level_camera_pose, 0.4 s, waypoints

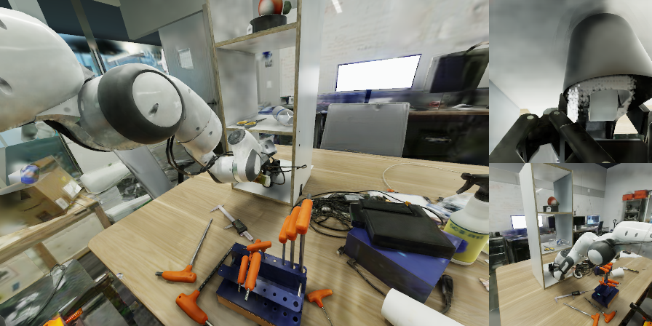R 97 408 752, 40 73 55, -80 -1 60, 59. Camera 479, -4 42 91, 100 8 0
R524602438540573555420499560059

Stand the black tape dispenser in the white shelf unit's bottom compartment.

R526605441540574555419500559019
